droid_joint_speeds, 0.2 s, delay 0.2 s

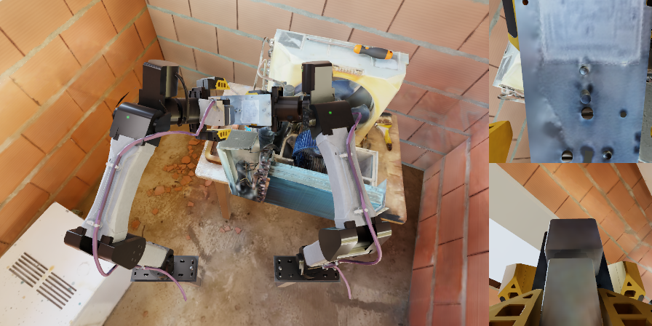R joints 10 88 103 -52 -62 103, 322 -26 410, 22 93 -28, -75 -2 -66, 32. L joints -17 86 108 -58 37 72, 324 23 406, 43 -77 -47, -75 -2 -66, 92. Camera -100 -20 916, 47 -1 -88, 0 -100 1

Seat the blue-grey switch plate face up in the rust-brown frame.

[0.00, 0.00, 0.00, 0.00, 0.00, 0.00, 1.00, 0.00, 0.00, 0.00, 0.00, 0.00, 0.00, 0.44]
